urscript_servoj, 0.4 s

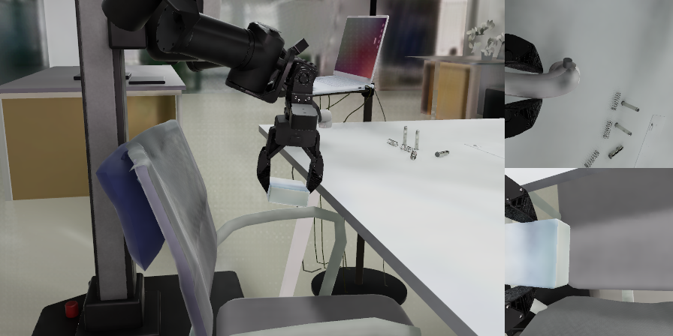R joints 37 -54 -2 -127 -149 -33 -71, 196 -357 8, -7 14 -99, -99 13 9, 75. L joints 3 35 -33 -127 76 21 67, 392 125 85, 66 -2 -75, 21 -95 22, 34. Camera -51 -1402 333, 16 96 -24, 99 -16 0
servoj([0.6452, -0.9357, -0.0352, -2.2136, -2.5961, -0.5743, -1.2410]) # right
rq_move(48) # right
servoj([0.0587, 0.6143, -0.5815, -2.2133, 1.3284, 0.3662, 1.1709]) # left
rq_move(162) # left

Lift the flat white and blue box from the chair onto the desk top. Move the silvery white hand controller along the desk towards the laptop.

servoj([0.3095, -1.0490, 0.2221, -2.2741, -2.6070, -0.4128, -1.3502]) # right
rq_move(161) # right
servoj([0.2898, 0.8770, -0.3123, -2.2829, 1.4433, 0.3313, 0.9707]) # left
rq_move(255) # left
